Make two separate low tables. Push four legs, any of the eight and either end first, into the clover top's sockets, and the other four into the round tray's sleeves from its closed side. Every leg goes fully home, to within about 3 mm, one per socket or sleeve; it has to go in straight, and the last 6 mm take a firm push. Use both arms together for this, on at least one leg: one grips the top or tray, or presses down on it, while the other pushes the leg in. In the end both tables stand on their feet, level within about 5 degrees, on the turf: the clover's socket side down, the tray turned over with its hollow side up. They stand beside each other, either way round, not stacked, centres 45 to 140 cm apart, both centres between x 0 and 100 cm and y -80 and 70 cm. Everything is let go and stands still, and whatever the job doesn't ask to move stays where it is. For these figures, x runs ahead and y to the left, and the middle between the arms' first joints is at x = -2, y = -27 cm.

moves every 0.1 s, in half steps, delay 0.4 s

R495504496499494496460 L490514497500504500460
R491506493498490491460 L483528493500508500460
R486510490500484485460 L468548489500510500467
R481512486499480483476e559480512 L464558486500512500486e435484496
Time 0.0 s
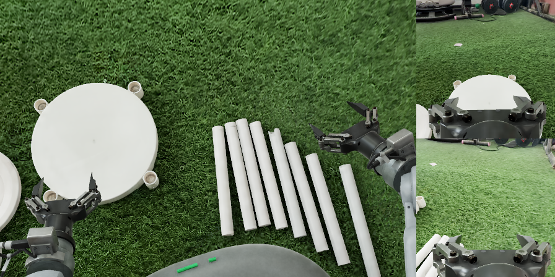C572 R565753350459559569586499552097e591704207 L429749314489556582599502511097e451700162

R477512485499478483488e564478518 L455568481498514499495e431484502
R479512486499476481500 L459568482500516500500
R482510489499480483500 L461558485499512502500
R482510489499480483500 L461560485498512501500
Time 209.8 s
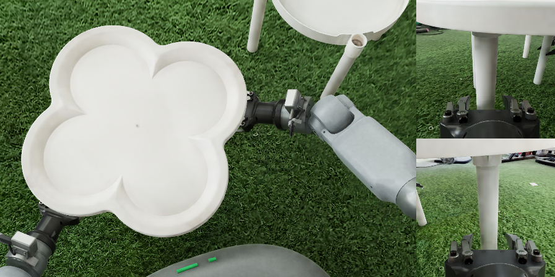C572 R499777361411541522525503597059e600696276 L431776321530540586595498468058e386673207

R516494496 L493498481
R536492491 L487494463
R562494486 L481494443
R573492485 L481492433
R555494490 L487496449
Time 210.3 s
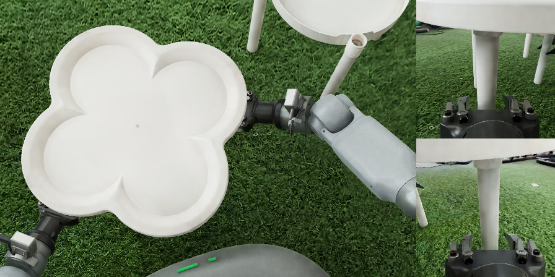C572 R499777361411540521525504597060e601696276 L430776321530540586595498468059e386672206

R547494494 L491496458e497488466
R544492491 L492492460e500488463
R548496491 L485496458
R540496492 L490494468
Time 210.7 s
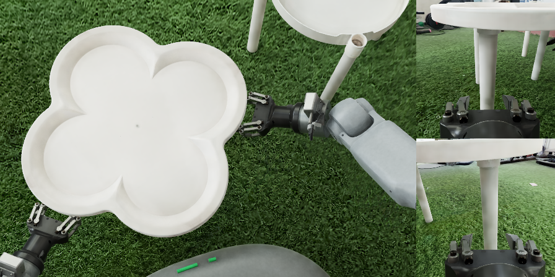C572 R509775358411541521525504597060e608694273 L426775310530540587595498468059e383667201

R526496497 L495496480
R521498498 L497496482
R519498497 L497498482
R519498497 L497500481e504498478
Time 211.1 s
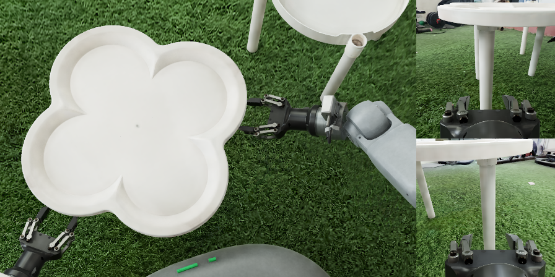C572 R517774356411540521525504597060e613691271 L423774302530540586595498468059e383665196

R518498497 L499498483e505500476
R518498497 L496496486
R518498497 L495496488
R517498499 L497498489
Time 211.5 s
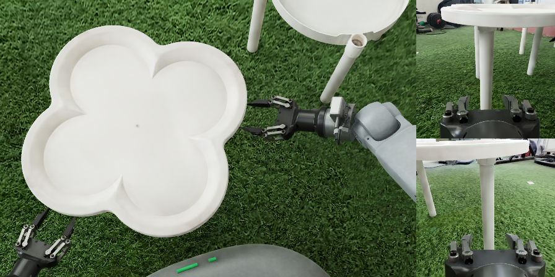C572 R521774355411541521525504597060e615690269 L422773299530540586595498468059e382663194

R511498499e503502488 L500498494
R506500500e501504490
Le503502490
Le503502490
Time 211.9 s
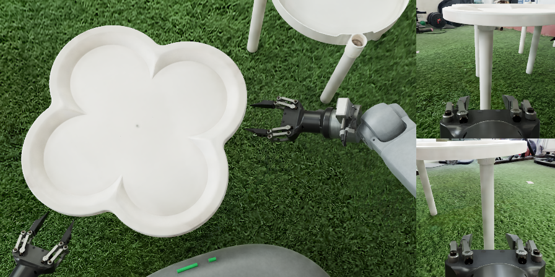C572 R524773354411540521525504597060e616689269 L421773296530540586595498468059e382662191

hold
hold
hold
hold
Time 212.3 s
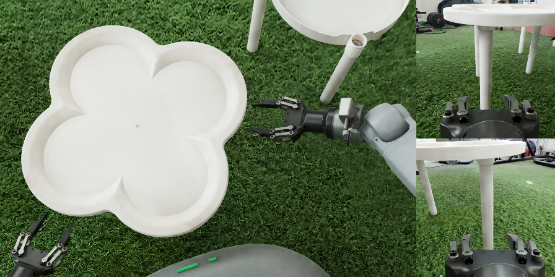C572 R525773354411541521525503597060e616690268 L421773295530540586595498468059e383662190

hold
hold
hold
hold
hold
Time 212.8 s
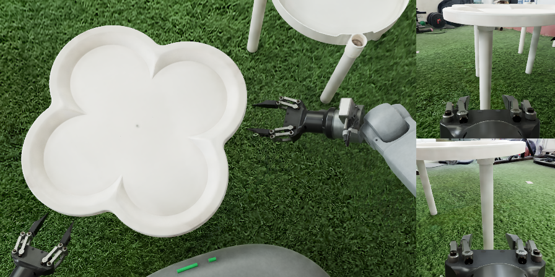C572 R525773354411541521525503597060e616690268 L421773295530540586595498468059e383662190

hold
hold
hold
hold
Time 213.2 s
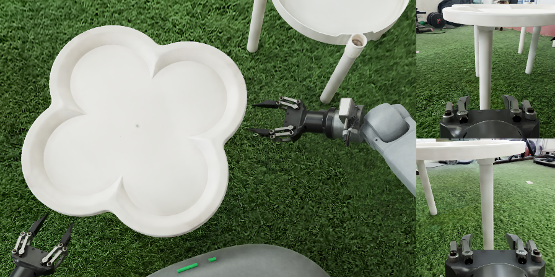C572 R525773354411541521525503597060e616690268 L421773295530540586595498468059e383662190

hold
hold
hold
hold
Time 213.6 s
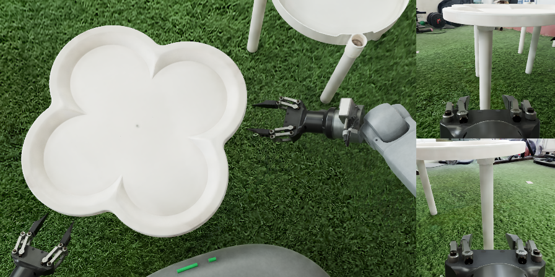C572 R525773354411541521525503597060e616690268 L421773295530540586595498468059e383662190

done
